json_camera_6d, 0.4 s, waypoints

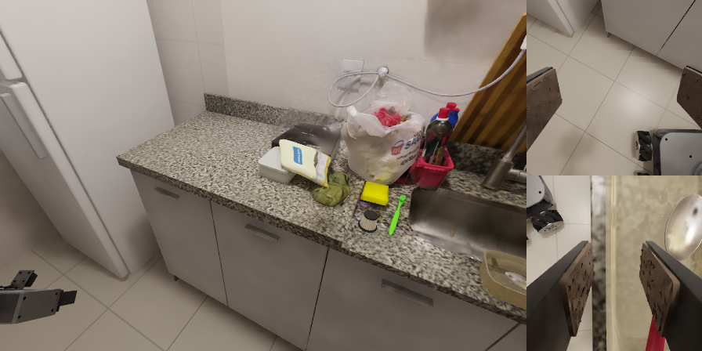R 563 251 476, -14 62 77, 46 -65 61, 30. L -457 261 536, -4 35 94, 100 0 4, 78. Base. Camera 716, -1 -82 -58
{"right": {"position": [0.563, 0.251, 0.476], "rotation": [-0.877, -0.440, 0.192, 0.459, -0.650, 0.605], "gripper": 0.030}, "left": {"position": [-0.457, 0.261, 0.536], "rotation": [-0.011, -0.937, 0.349, 0.999, 0.003, 0.038], "gripper": 0.078}, "base": [0.000, 0.000, 0.000]}

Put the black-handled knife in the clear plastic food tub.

{"right": {"position": [0.566, 0.224, 0.453], "rotation": [-0.872, -0.449, 0.196, 0.468, -0.646, 0.603], "gripper": 0.030}, "left": {"position": [-0.457, 0.261, 0.536], "rotation": [-0.010, -0.937, 0.349, 0.999, 0.004, 0.040], "gripper": 0.078}, "base": [0.000, 0.000, 0.000]}
